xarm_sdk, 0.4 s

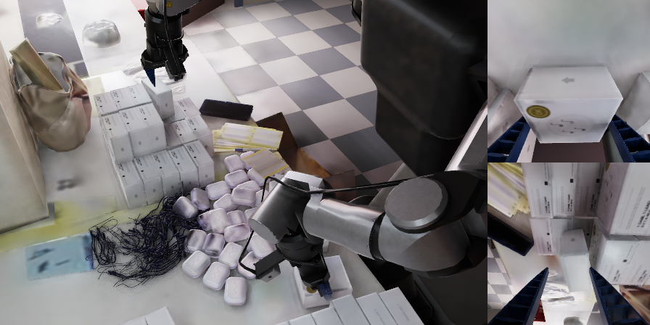R 454 -478 212, 4 -23 -97, 98 17 0, 57. L 248 150 38, -34 4 -94, -15 -99 1, 87. Camera 583 626 871, -23 -71 -67, -95 31 0
right.set_servo_cartesian([454.3, -477.5, 211.6, -179.9, 13.5, 100.0])
right.set_gripper_position(479)
left.set_servo_cartesian([247.9, 150.0, 37.9, 179.6, 20.0, -8.6])
left.set_gripper_position(735)

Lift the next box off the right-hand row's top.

right.set_servo_cartesian([462.2, -477.8, 210.6, -179.9, 13.3, 101.7])
right.set_gripper_position(470)
left.set_servo_cartesian([232.9, 151.2, 38.5, 179.7, 19.8, -8.6])
left.set_gripper_position(702)
